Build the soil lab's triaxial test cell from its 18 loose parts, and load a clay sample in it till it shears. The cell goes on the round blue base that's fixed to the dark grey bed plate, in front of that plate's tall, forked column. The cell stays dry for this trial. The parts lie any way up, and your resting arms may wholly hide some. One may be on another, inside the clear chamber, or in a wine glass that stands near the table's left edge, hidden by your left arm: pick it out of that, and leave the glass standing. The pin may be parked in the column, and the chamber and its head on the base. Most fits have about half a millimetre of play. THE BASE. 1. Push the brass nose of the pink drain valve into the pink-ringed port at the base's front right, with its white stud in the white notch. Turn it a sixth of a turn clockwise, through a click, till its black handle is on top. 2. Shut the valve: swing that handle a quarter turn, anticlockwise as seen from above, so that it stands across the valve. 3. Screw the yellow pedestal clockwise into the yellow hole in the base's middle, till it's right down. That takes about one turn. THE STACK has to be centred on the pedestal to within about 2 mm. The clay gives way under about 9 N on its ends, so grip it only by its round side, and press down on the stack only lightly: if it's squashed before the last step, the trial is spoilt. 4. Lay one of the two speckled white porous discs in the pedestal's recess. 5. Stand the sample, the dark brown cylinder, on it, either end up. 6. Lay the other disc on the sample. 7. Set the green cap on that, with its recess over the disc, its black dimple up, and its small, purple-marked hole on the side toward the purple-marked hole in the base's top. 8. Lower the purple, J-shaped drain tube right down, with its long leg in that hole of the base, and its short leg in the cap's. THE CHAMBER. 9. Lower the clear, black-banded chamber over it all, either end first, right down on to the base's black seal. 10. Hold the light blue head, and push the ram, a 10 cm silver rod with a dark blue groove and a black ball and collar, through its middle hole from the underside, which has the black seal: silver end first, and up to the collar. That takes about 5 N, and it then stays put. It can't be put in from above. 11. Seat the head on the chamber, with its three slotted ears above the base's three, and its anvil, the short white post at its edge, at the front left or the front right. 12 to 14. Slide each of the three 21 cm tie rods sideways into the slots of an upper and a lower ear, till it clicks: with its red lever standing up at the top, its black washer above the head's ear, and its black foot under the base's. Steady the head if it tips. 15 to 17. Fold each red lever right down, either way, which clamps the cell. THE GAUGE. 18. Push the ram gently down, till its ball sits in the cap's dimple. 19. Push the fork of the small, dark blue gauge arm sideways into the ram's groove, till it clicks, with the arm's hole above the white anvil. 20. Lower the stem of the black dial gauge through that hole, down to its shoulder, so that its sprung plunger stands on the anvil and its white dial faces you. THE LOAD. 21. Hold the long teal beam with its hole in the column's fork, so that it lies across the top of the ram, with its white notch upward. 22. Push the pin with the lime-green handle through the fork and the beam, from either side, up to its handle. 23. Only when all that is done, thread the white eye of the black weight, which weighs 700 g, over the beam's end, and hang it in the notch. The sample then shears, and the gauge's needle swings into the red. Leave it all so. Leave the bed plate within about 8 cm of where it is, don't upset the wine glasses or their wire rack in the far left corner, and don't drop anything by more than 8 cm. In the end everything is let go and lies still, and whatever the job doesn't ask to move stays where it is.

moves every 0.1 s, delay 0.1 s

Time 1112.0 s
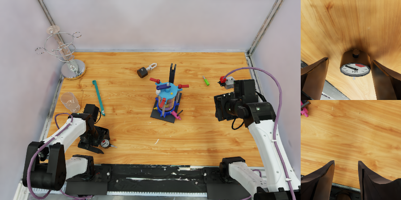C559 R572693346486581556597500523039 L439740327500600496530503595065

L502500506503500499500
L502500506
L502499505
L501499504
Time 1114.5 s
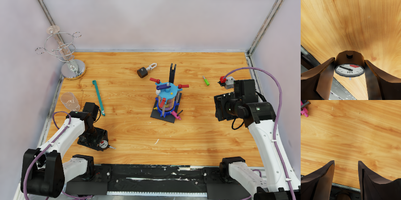C559 R572693346486581556597500523039 L440732328497600501536501593044

L507459518518524514490
L514459529524526514490
L518458539529526514490
L520457541531526514490
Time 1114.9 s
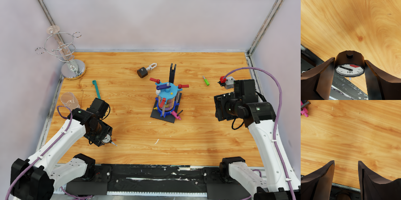C559 R572693346486581556597500523039 L446720333491597522561487578044

L522456542532526514490
L523454540533525515490
L524452539533524516490
L525450539534522516490
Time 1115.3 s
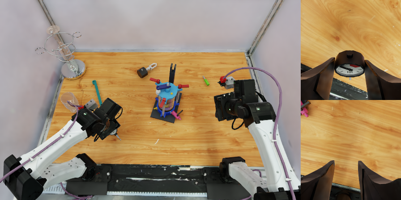C559 R572693346486581556597500523039 L455710340492587549582478552044

L526448540535521516490
L527448540535519515490
L529447540535518515490
L531444540536515514490
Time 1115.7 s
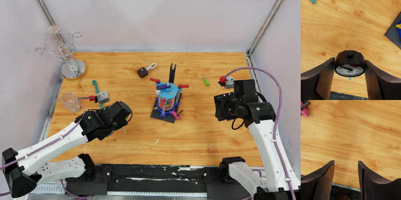C559 R572693346486581556597500523039 L464699347498570572595478524044

L533441539536514513490
L533440538536511511490
L532439536535509509490
L531441534533506506490
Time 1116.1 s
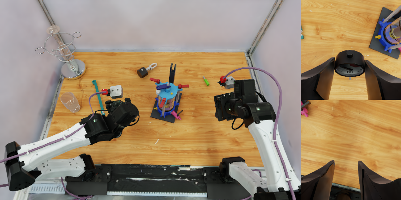C559 R572693346486581556597500523039 L474687354506547588599485501044

L529444532530505505490
L529450530528503505490
L528454528526502504490
L531457526524503503490
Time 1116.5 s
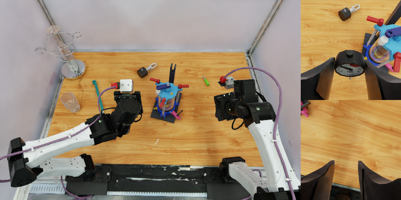C559 R572693346486581556597500523039 L483675362512526596599492490044

L533457524523504501490
L535456526521503500490
L536456528520503499490
L539456529517502498490
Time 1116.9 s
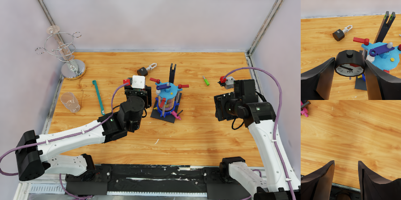C559 R572693346486581556597500523039 L493670368516512598599500484044

L539452530516502496490
L534457528513500494490
L527467526510499493490
L515482520505497495490
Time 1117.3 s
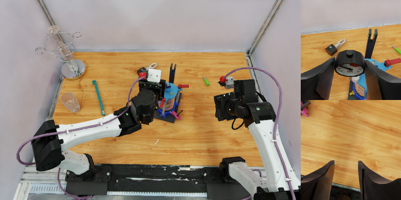C559 R572693346486581556597500523039 L505663375518503598598502482044

L507493516503497498490
L501493511502497498490
L499490509503498497490
L498488508503498497490
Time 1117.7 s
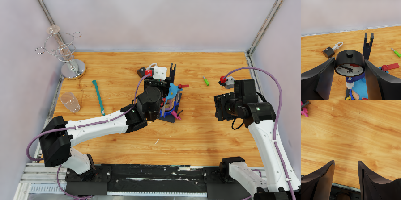C559 R572693346486581556597500523039 L507665377517504598598503483044

L499487508503498497490
L499487508503498497490
L499487508503498497490
L499489507503498497490
L499492504503499498490
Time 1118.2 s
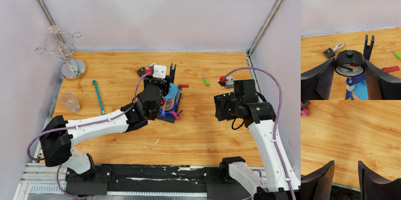C559 R572693346486581556597500523039 L507663378516503599599502484044

L500494502
L501496500
hold
hold
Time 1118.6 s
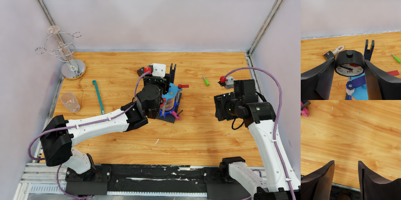C559 R572693346486581556597500523039 L507661379515500599599501485044

hold
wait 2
L501505498499500499490
L502508497500499497490
L502513497
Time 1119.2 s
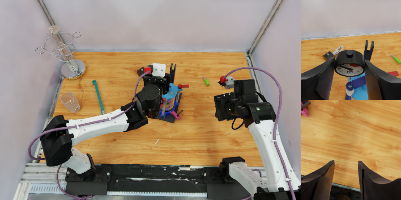C559 R572693346486581556597500523039 L507661379515500599599500485044

L502519497
L501525496498501501490
L501527496497501503490
L501522495498501502490
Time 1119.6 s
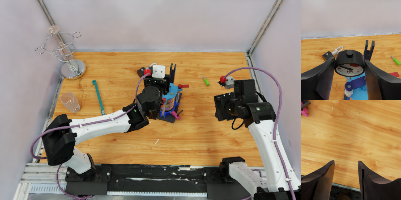C559 R572693346486581556597500523039 L507664379514499599599500486044

L501516495
L501514495
L501512496
L501512496
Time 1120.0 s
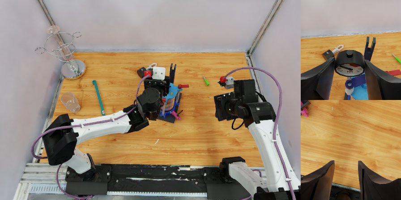C559 R572693346486581556597500523039 L507665379514499599599499486044

L501512496498501502490
L501511496498501502490
L501507497
L501504498
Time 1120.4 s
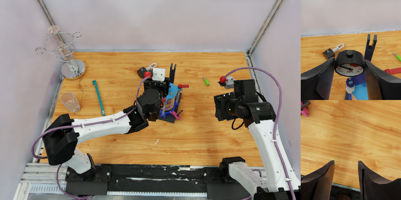C559 R572693346486581556597500523039 L506668379514500599599501486044

L501502498
hold
hold
hold
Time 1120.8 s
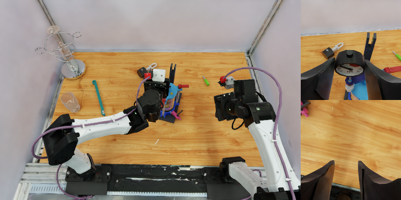C559 R572693346486581556597500523039 L507668378515501599599500485044

hold
hold
hold
hold
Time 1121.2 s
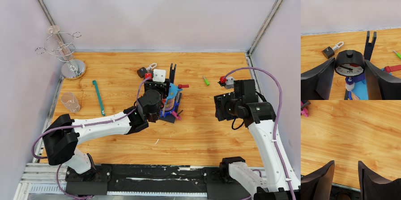C559 R572693346486581556597500523039 L507669378515501599599501485044

hold
hold
L500499499
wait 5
L499501501
L499502502501499498490
L498505502
L498508502
L498510503500500500490
L499509503
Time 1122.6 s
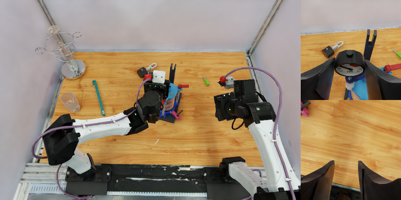C559 R572693346486581556597500523039 L506670378515501599599501485044

L500507503
L501505502
L501505502
L501504502
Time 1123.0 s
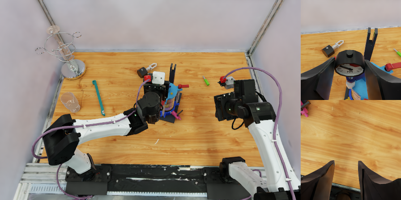C559 R572693346486581556597500523039 L506671378515501599599501485044

L501504503
L501504503
L501504502
L500503502
hold
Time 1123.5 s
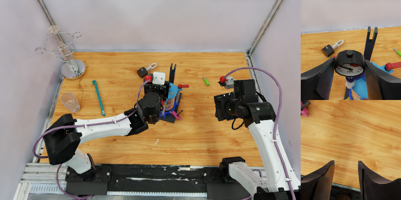C559 R572693346486581556597500523039 L506672378515502599599501485044

hold
hold
hold
hold
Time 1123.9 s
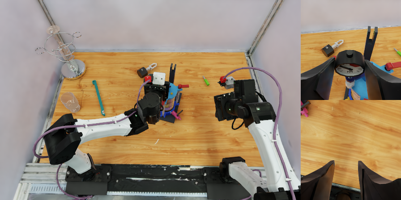C559 R572693346486581556597500523039 L506672378515501599599501485044

L500502501
L500504500500500501490
L501506500
L501507500499500502490
L501507500
L501506500499500502490
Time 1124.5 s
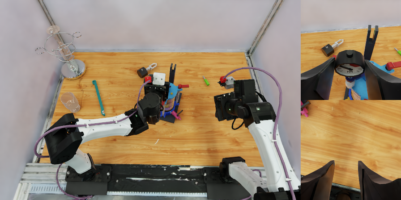C559 R572693346486581556597500523039 L507674378515502599599501485044

L500507499
L500508499
L499509499500500500490
L500508499
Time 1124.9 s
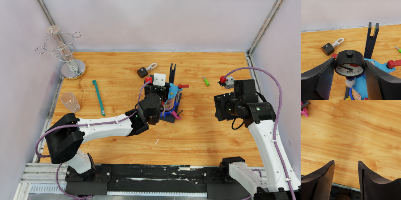C559 R572693346486581556597500523039 L507675378515502599599502485044

L500507499
L499505499501500499490
L499503499
hold
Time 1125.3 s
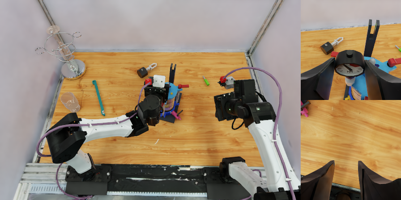C559 R572693346486581556597500523039 L506677378515501599599501485044

hold
hold
hold
hold
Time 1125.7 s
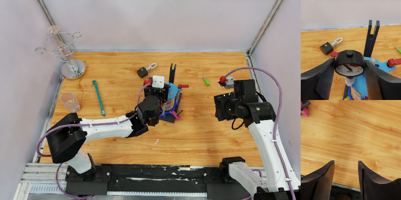C559 R572693346486581556597500523039 L506677378515501599599500485044

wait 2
L500502500500500501526
L500501500500500501526
L500501500500500501525
hold
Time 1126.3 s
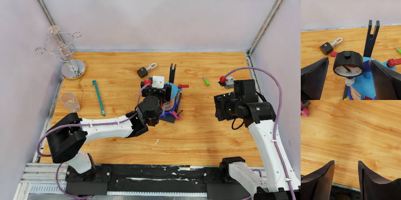C559 R572693346486581556597500523039 L506677378515501599599500485068

hold
hold
hold
hold
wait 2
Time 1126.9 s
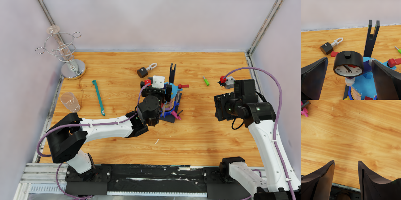C559 R572692346486581557597500523039 L506677378515501599599501485068

hold
R497498509504498501500 L499502499498500503500
R494495518507496503500 L498504499497500505500
R496498528509495503500 L495495499497498506500
R498503534509494503500 L492483499497497506500
R501511541508493502500 L488462494501496503500
R502518546508493502500 L485442488504496499500
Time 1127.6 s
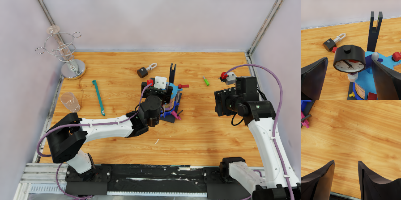C559 R572691354484576563597500525039 L506679378515506599598509485068

R503523550508493502500 L473428480510495493500
R504524554508493502500 L464423475514494488500
R504524556509493502500 L454445475514492488500
R504524557509493502500 L445471479513491490500
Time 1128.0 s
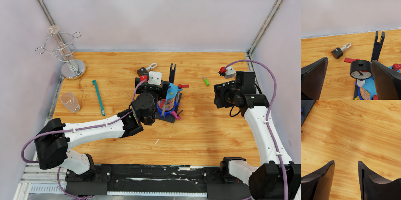C559 R575699369481573565596500527039 L498660373511494599599503489068

R504525556509493502500 L447507486505493496500
R504525556509493502500 L453527491499497500500
R504526556509494501500 L456532496493498497500
R504525557509494501500 L455534500490497495500
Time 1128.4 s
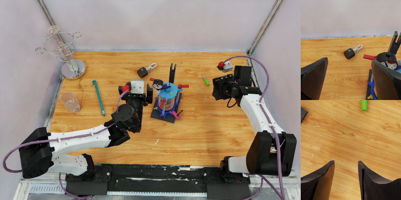C559 R578710384479571567595501530039 L482667369504493600600504496068

R504522559509496501500 L461535502486498492500
R505519562509497500500 L465538501483500491500
R503517560508498500500 L470541501480501491500
R501518555507499499500 L471543500477502490500
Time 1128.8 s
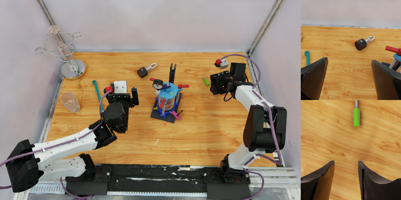C559 R580721399478570568595500531039 L468675371499504600600497501068

R499517545505499500500 L473545500474502489500
R497516537504499500500 L473545500472502488500
R494514523501498500500 L475541501471501487500
R492512512498498501500 L476533502471501485500
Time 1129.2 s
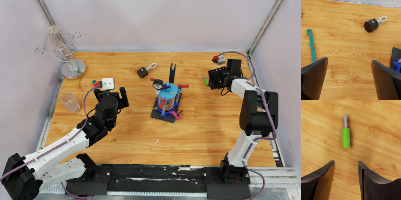C559 R581728410478569569595500531039 L456690373498530595599491505068

R493507505 L477528504472501485500
R493503503 L478529506471500486500
R493502501 L478531507469500488500
R493503500 L478530509469500490500
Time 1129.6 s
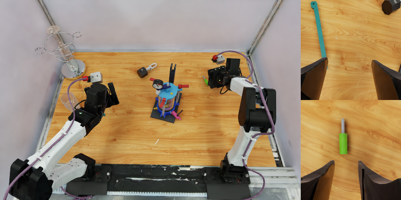C559 R581729412478569569595500531039 L445700376497556583598485514068

R493503499 L477528512470499491500
R495503498 L476527513471498492500
R497502498 L475528517473498495500
L473527520474498498500
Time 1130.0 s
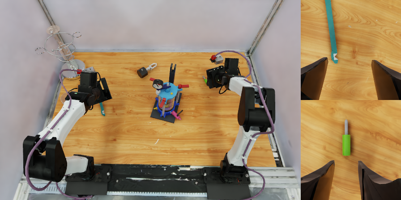C559 R580729411477570568595500532039 L435712382497579561595484526068

L469527525476497503500
L465526529478496507500
L468523532483497508500
L471521534486498508500
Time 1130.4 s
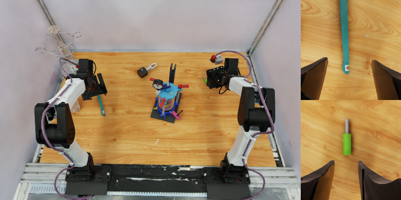C559 R580730411477570567595501532039 L427724392493591540595494532068

L478515532491499506500
L484509532495499504500
L489502528499499502500
L492496527503498501500
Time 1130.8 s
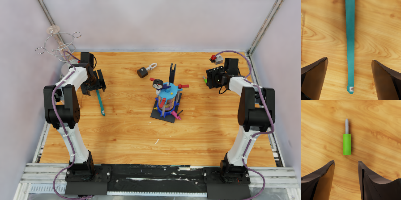C559 R580730411477570567595501532039 L423731403490594533595499532068

L493492518504498501500
L494491511503498501500
L495491508503499501500
L495491507503499501500
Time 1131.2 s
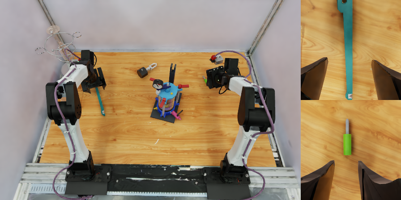C559 R579729411477570567595501532039 L422731405490594534595499532068

L495491507503499501500
L495491507503499501500
L495491507
L497492506
L498495503
hold
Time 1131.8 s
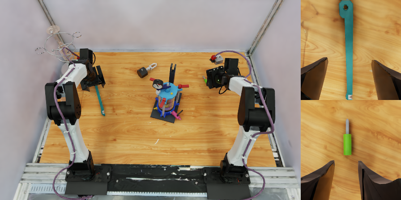C559 R579729411477570567595501532039 L421729408489593536594498533068

hold
hold
hold
hold
